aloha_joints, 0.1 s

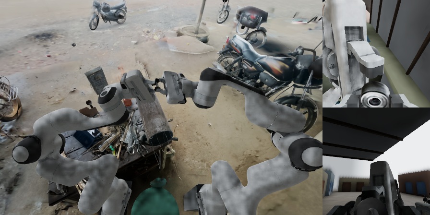R joints 107 -55 -55 -130 78 145 -70, 365 50 642, -16 95 27, 99 17 0, 48. L joints -100 -80 51 -143 -54 155 59, 358 64 640, -11 -94 32, -6 33 94, 28. Camera -109 10 1072, 62 3 -78, 5 -100 0
[-1.748, -1.396, 0.894, -2.491, -0.939, 2.698, 1.033, 0.36, 1.876, -0.952, -0.952, -2.268, 1.358, 2.537, -1.219, 0.61]

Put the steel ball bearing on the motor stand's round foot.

[-1.748, -1.396, 0.894, -2.491, -0.939, 2.698, 1.032, 0.30, 1.872, -0.964, -0.947, -2.278, 1.365, 2.543, -1.228, 0.51]
